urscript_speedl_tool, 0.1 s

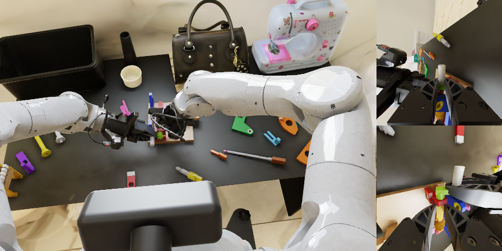R -88 795 477, -49 86 13, -87 -49 -1, 14. L -107 788 431, 87 49 -2, -49 86 -15, 14. Camera 856, 0 86 51, 100 0 0

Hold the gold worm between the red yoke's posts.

speedl(in_tool([0.000, 0.000, 0.000, 0.00, 0.00, 0.00]), a=5) # right
rq_move(172) # right
speedl(in_tool([-0.011, 0.000, -0.005, 0.00, 0.00, 0.00]), a=5) # left
rq_move(173) # left
